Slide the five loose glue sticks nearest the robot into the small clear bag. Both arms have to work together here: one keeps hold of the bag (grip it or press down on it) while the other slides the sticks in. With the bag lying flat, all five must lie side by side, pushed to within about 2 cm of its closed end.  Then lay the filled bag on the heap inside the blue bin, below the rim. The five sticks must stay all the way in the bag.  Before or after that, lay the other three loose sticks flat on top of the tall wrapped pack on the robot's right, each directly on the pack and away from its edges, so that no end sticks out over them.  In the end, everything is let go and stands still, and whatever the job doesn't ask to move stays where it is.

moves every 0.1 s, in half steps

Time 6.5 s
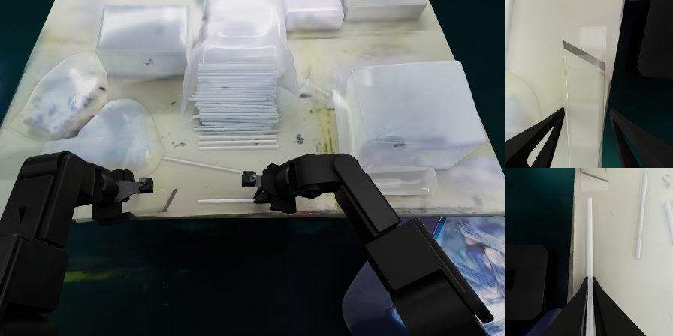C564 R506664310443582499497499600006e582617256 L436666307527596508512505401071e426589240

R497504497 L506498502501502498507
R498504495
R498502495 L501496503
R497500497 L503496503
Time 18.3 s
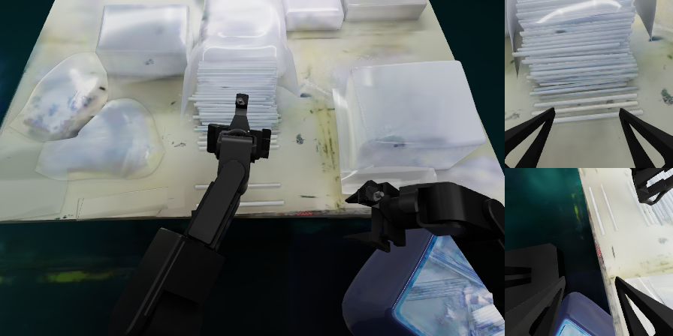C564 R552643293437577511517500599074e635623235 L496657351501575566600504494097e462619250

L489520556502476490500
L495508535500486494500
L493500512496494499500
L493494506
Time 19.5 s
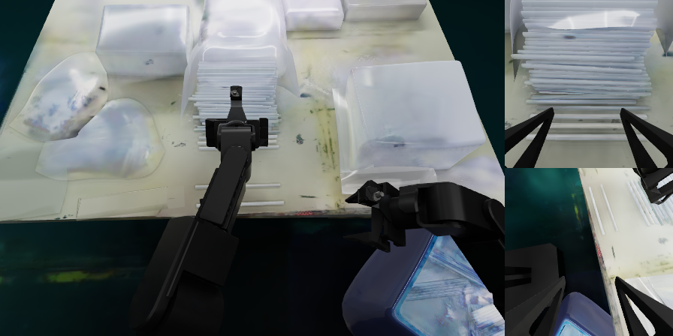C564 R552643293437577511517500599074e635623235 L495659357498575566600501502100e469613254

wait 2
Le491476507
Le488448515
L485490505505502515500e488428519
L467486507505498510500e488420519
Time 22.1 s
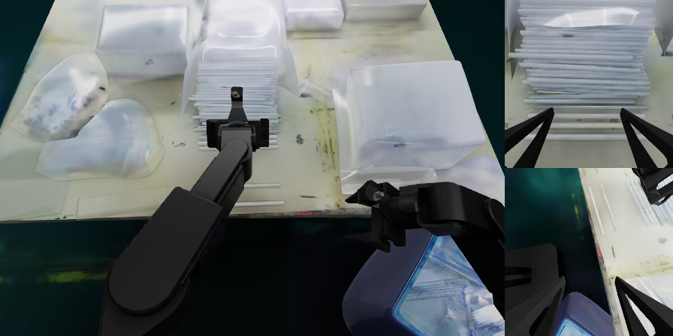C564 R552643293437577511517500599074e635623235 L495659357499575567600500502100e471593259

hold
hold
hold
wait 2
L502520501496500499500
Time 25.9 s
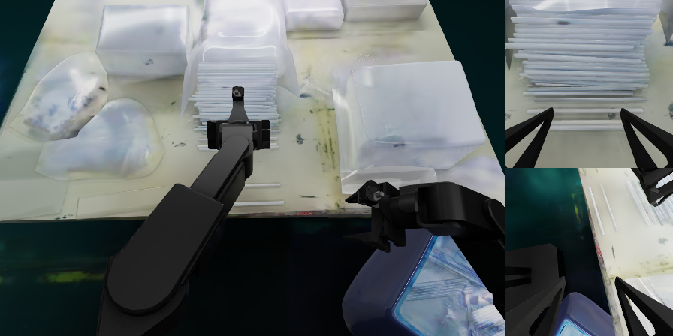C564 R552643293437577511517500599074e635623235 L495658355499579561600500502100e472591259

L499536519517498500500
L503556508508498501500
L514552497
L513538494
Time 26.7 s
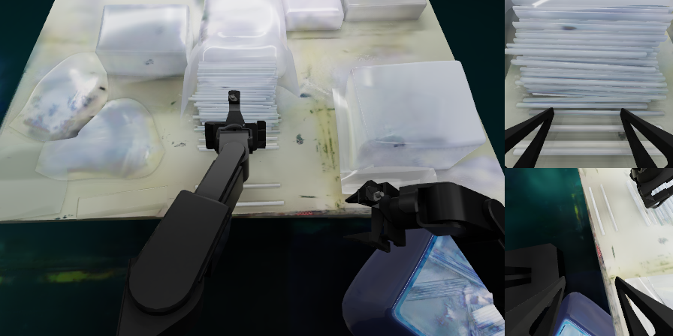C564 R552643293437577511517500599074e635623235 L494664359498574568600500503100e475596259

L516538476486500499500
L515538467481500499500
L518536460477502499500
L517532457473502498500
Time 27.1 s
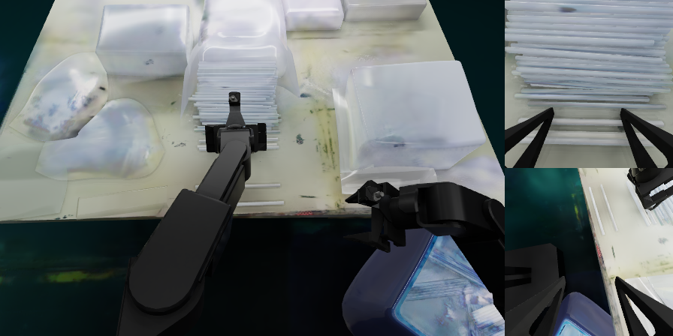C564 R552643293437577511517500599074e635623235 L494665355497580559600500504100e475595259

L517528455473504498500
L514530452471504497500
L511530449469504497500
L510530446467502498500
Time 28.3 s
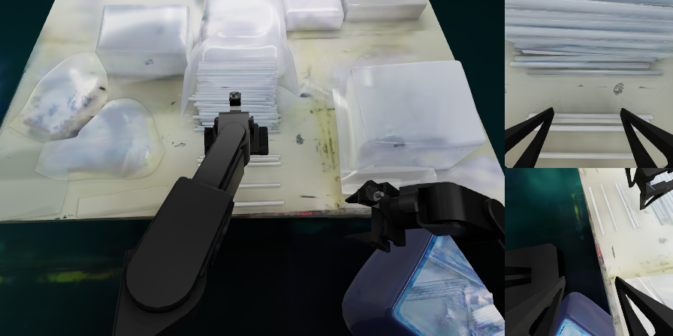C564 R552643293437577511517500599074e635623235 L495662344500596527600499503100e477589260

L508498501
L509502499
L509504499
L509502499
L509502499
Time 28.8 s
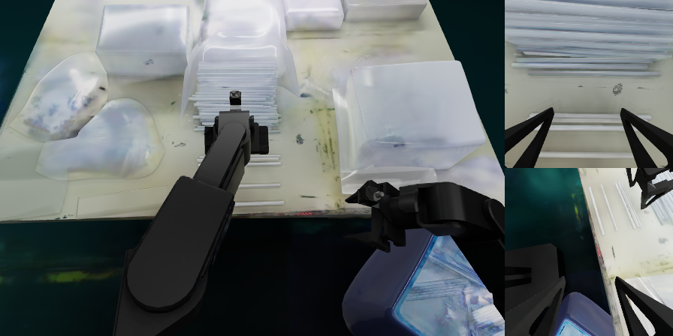C564 R552643293437577511517500599074e635623235 L495662344500596528600499503100e477588260

L509502499
L504502500
hold
hold
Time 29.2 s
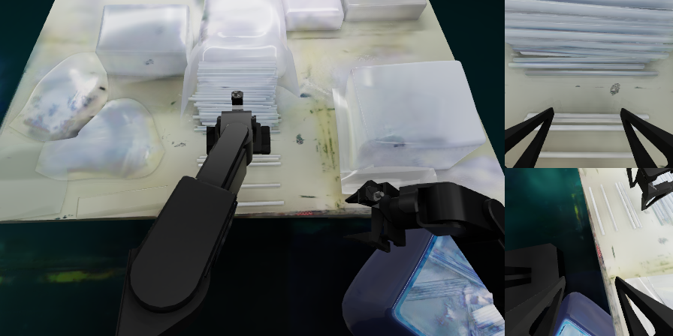C564 R552643293437577511517500599074e635623235 L496662344500596528600499503100e478588260

hold
hold
L501516503511502500500
L501530503523502501500
L506536490511506500500
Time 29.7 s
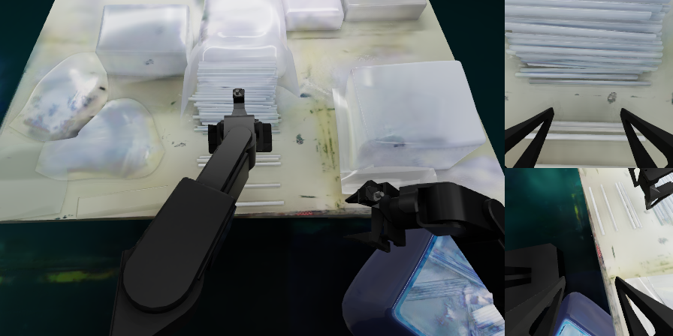C564 R552643293437577511517500599074e635623235 L497662347499592539600500503100e476589260

L498542478
L495530490
L495522496
L490522494
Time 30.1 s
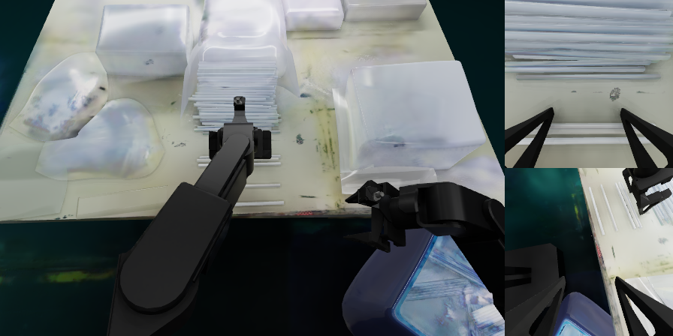C564 R552643293437577511517500599074e635623235 L497666346500593538600499502100e474591260

L492526488495498502500
L498524478487500501500
L499522470481500499500
L500522461478500500500
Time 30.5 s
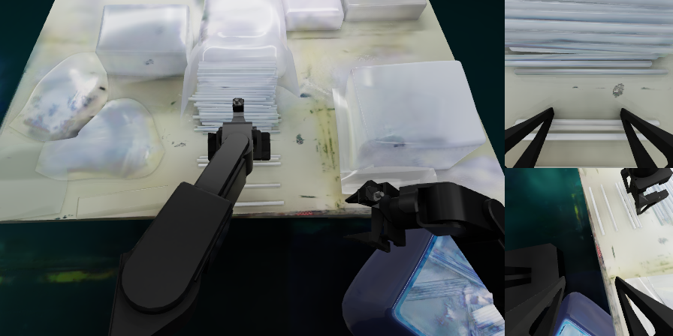C564 R552643293437577511517500599074e635623235 L496666343500595531600500502100e475591260

L500522455477500499500
L499522452479502498500
L507520449481504499500
L505520444481504499500
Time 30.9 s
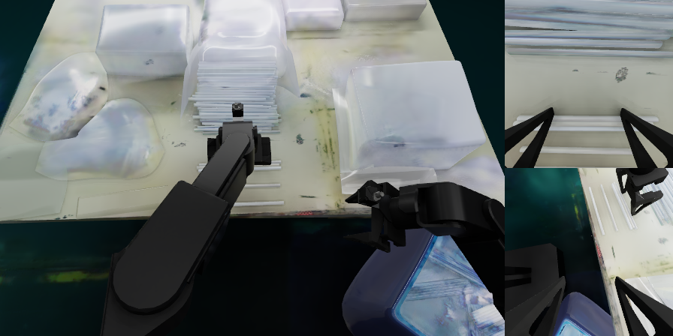C564 R552643293437577511517500599074e635623235 L496666337499598521600500504100e473589260

L505520442481504499500
L502506468487506499500
L501490496492506499500
L497494514
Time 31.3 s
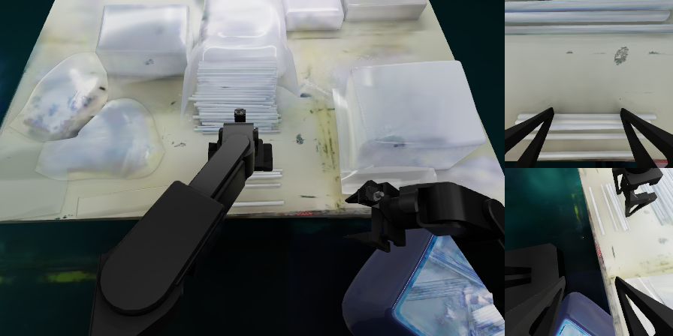C564 R552643293437577511517500599074e635623235 L497665333501599513600499501100e471588260

L492500527
L495510517
L495516507
L493524495
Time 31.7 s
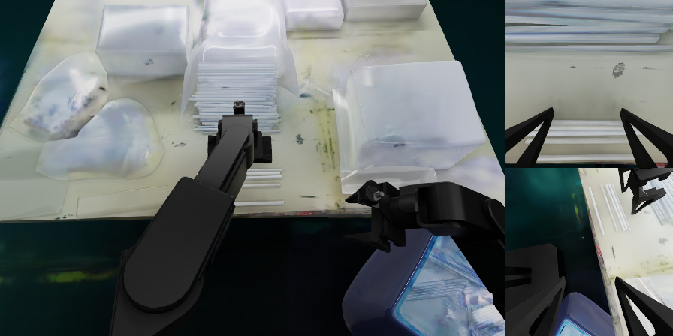C564 R552643293437577511517500599074e635623235 L497664337501599514600499502100e476588260

L495530492
L501526487
L500522483
L502518473
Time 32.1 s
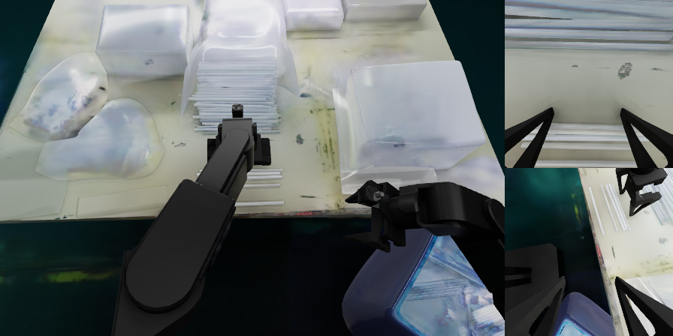C564 R552643293437577511517500599074e635623235 L496666336499599515600500504100e475589260

L504516463
L505516453496506499500
L504518450496506499500
L507518445494506498500
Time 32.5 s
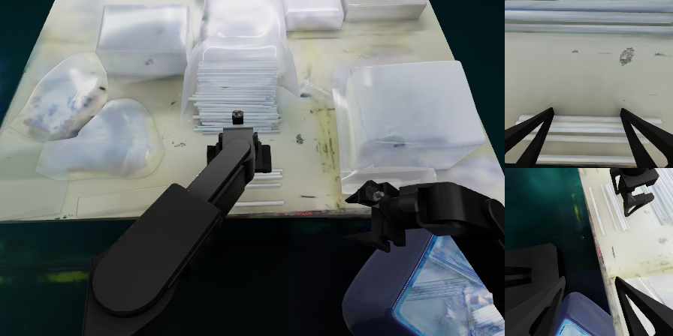C564 R552643293437577511517500599074e635623235 L496666332499598517600501504100e468588259

L506518440493504497500
L508520436493506497500
L508520435493506497500
L500500500500500500500
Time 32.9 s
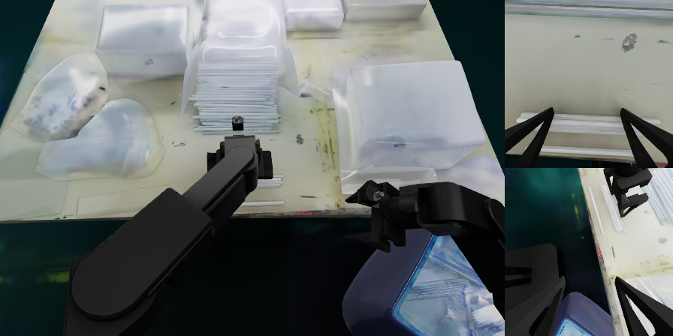C564 R552643293437577511517500599074e635623235 L497665327499599517600500504100e464587258

L500500500500500500500
L491502512505488504500
L504506491
L503506493
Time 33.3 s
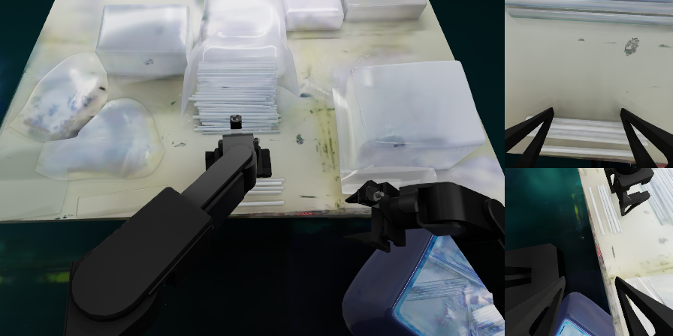C564 R552643293437577511517500599074e635623235 L495665329497598518600502508100e464587258

L503504493
L501506492
L503510493
L502516494
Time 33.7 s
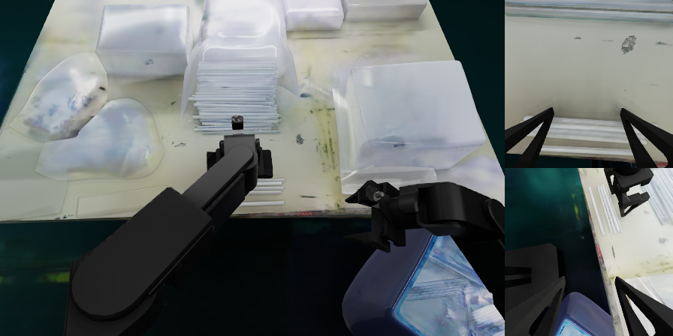C564 R552643293437577511517500599074e635623235 L496665328498598518600501507100e464587258

L498520495
L496522494
L495518490496502500500
L496520481492508499500
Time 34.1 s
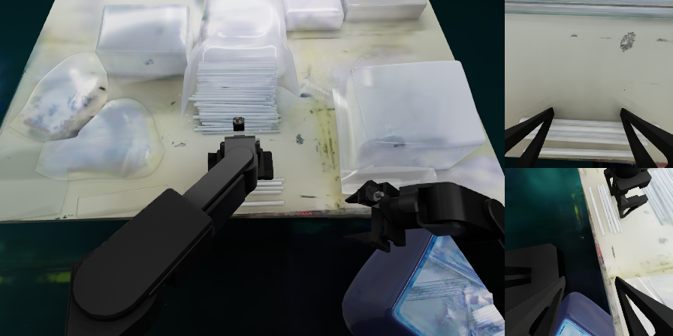C564 R552643293437577511517500599074e635623235 L497666328499598518600500504100e463588258

L496518471490508498500
L492516465492504499500
L492516454494504500500
L494516450494502500500
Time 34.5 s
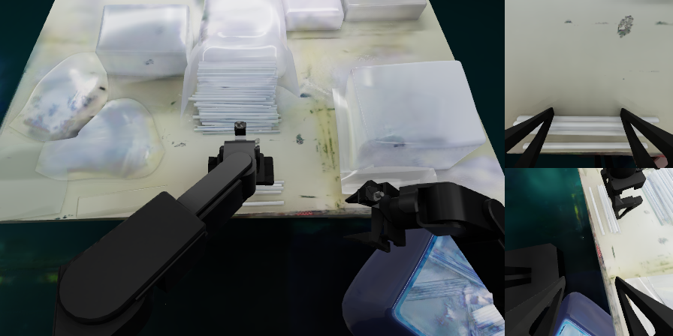C564 R552643293437577511517500599074e635623235 L497666324500599517600500502100e460587257

L498518445494502500500
L499518442494502500500
L499496463492504499500
L499476485493504497500
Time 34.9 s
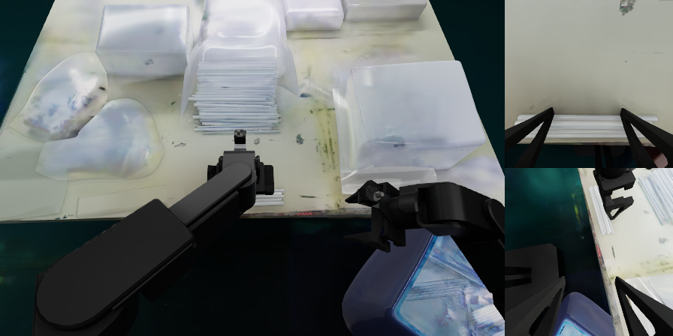C564 R552643293437577511517500599074e635623235 L497666318500599515600500502100e456587256

L500500500500500500500
L500500500500500500500
L497502492
L494500498
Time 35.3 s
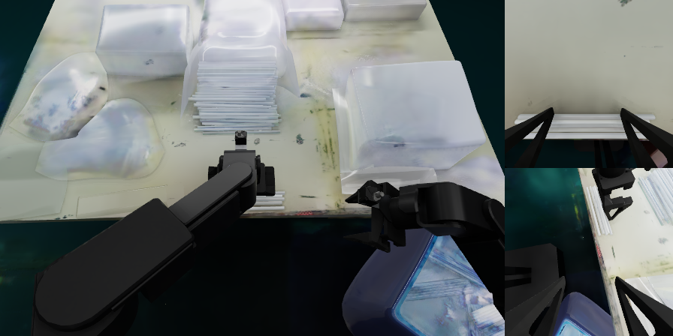C564 R552643293437577511517500599074e635623235 L498665317501599513600499501100e456586256

L495498502
L495498502
L495498502
L496500500
L493480508
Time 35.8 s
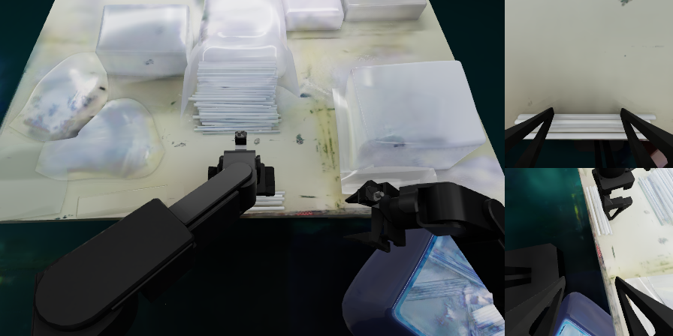C564 R552643293437577511517500599074e635623235 L498665317501599513600499501100e455586256

L489460513
L464436514511520500500
Re512480502 L441420514522538498500
R473506515502496501500e484478524 L402434498520544499500
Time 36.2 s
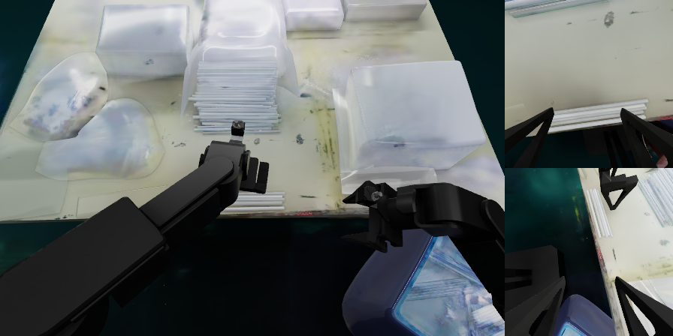C564 R550644292436576510516501599074e633622236 L492655319505598520598498481100e446580252

R452512531501488496500 L396456485513548499500
R434506554502490501500 L390480479507550498495
R421510553499490504500 L382486478504550500495
R431518550497492503500 L367488485506546500494
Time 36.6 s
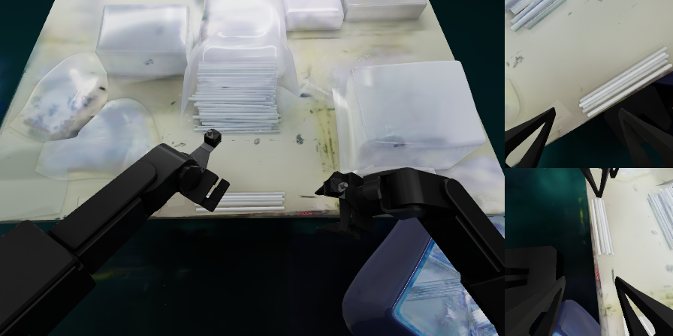C564 R536645298434575504506499600074e621619245 L474652313517597519581497441094e429576242

R438520555498494499500 L357486492506542500500
R440518554498494499500 L349486497506540500495
R437518551499492502500 L351486498506540500500
R451528543498498499496 L348486499506538502495
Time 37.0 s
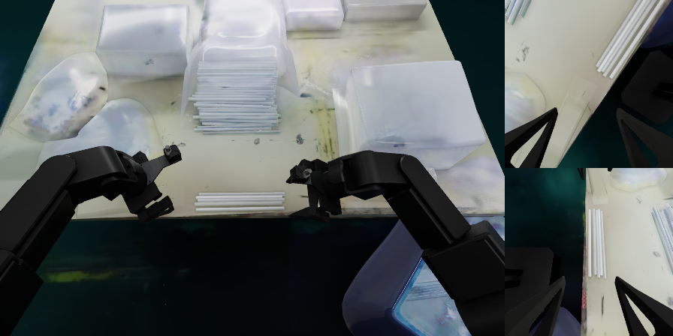C564 R523649306433574499497498600074e606616253 L451652308527596512550497413088e423575237

R464538537 L348488499506538502500
R476544529 L364496503506534500500
R480546524 L404500510507532494500
R489526517 L469528507502532490500
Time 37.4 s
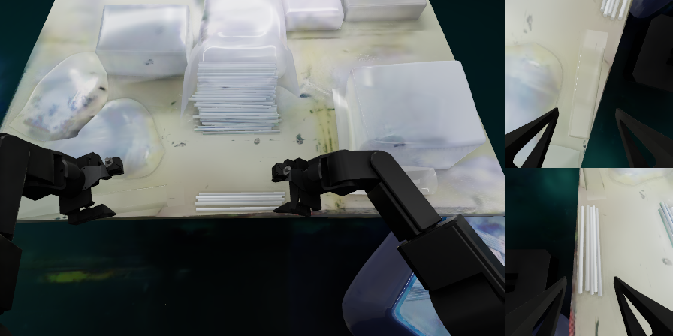C564 R516657310433575499498500600070e597615256 L426652307529595509525502403085e427576241

R500508511 L490550498496538499500e583518558
R506496511 L500534500495522502500e554516538
R506494511 L493520495495506509500
R506494511 L500508500
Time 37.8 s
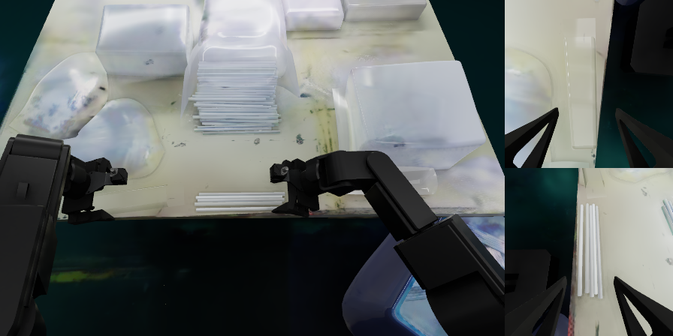C564 R516658310434575499499500600070e596614256 L426657307529596503510500401085e437577248

R505494510
R503496508 L496504499
R503500503 L494504498
L496504499
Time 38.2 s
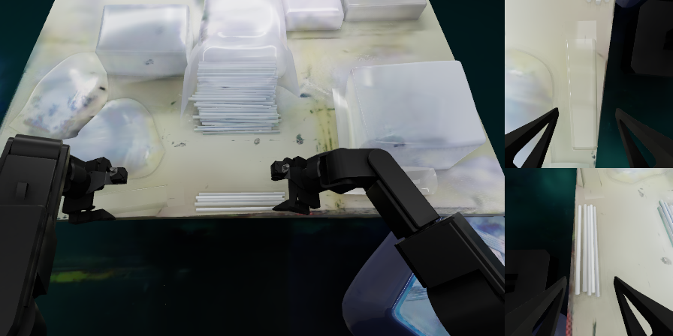C564 R516657311434575499499500600070e596613256 L426657307530595503511500401085e437578248

L497504497
hold
hold
hold
L495518507503496508492
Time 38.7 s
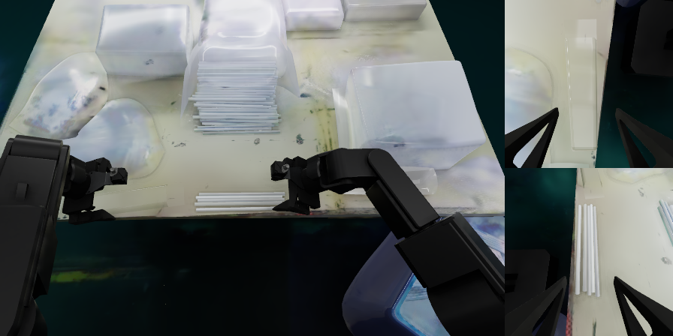C564 R517657311434575499499500600070e596613256 L426658307528596504512501401083e436578247

L494536515507492516492
L505540510506494507488
L507534503504496500492
L502516501502498501484
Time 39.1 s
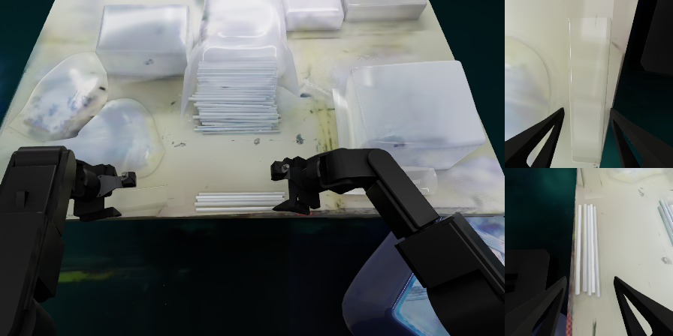C564 R517657311434575499499500600070e596613256 L425665309522597508516505401065e435582246

L500502500500500500488e505500504
L501498503500502500494
L503496503
L503496503
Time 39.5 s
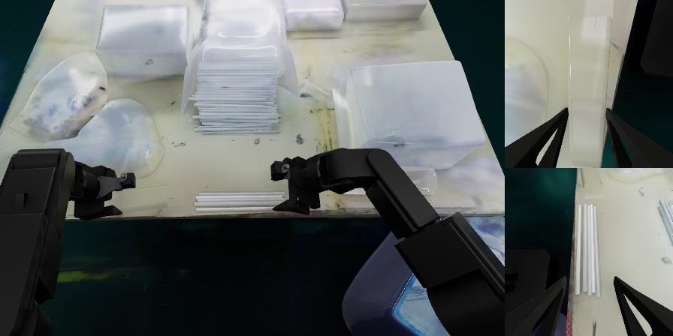C564 R517657311434575499499500600070e596613256 L425666309524597509516505401056e435582246

L501494503
L507494505500502500491
L505496504500500500491
L503498503500500500493
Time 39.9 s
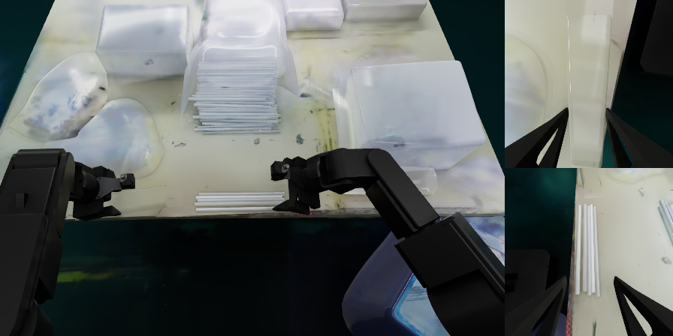C564 R517657311434575499499500600070e596613256 L425666309523597508516505401055e435582246

L505498504500500500493
L505498504502500501493
L507498498498506499490
L511500487494510498490
